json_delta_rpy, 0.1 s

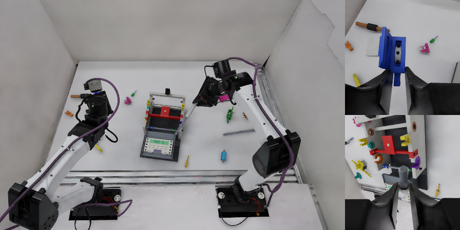R 336 -124 233, 42 41 -81, -26 -80 -54, 16. L 342 278 225, 90 27 -33, 28 -96 0, 20. Camera -170 -14 946, 53 -1 -85, -1 -100 0

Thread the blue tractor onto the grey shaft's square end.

{"right": {"position": {"x": 10.6, "y": 10.3, "z": 0.2}, "rotation": {"roll": 1.5, "pitch": -2.1, "yaw": -1.0}, "grip": 0.00}, "left": {"position": {"x": 0.5, "y": -3.0, "z": 0.2}, "rotation": {"roll": 0.0, "pitch": 0.2, "yaw": 0.0}, "grip": 0.00}}
